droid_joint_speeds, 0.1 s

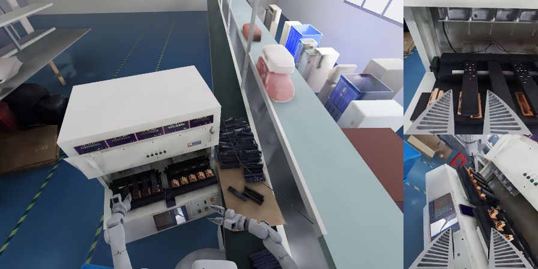R joints -65 -40 -15 -107 -16 23 36, 423 10 120, 39 84 -36, 75 -6 66, 64. L joints 61 17 -36 -111 -14 56 -11, 521 603 107, 76 28 -59, 35 -94 0, 56. Camera -41 20 1322, 69 4 -72, 4 -100 -2

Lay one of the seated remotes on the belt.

[0.00, 0.00, 0.00, 0.00, 0.00, 0.00, 0.00, 0.45, -0.19, 0.07, 0.15, 0.48, 0.05, -0.30, 0.00, 0.53]
